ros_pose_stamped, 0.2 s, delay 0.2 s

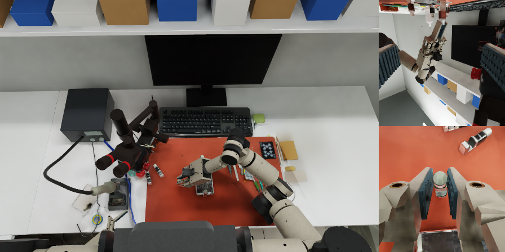R 313 -8 101, 1 53 -85, 100 -4 -1, 14. L 163 170 117, 65 -76 -4, 76 65 0, 76. Camera 7 -23 1190, 45 -2 -89, -3 -100 1
right_pose: {position: {x: 0.3135, y: -0.0084, z: 0.1009}, orientation: {x: -0.693, y: -0.666, z: -0.197, w: 0.193}}
right_gripper: {position: 0.0138}
left_pose: {position: {x: 0.1628, y: 0.1703, z: 0.1167}, orientation: {x: 0.303, y: 0.653, z: -0.292, w: 0.630}}
left_gripper: {position: 0.0756}

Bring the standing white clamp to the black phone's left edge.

right_pose: {position: {x: 0.3194, y: -0.0272, z: 0.1000}, orientation: {x: -0.693, y: -0.666, z: -0.197, w: 0.194}}
right_gripper: {position: 0.0032}
left_pose: {position: {x: 0.1632, y: 0.1702, z: 0.1167}, orientation: {x: 0.304, y: 0.652, z: -0.291, w: 0.630}}
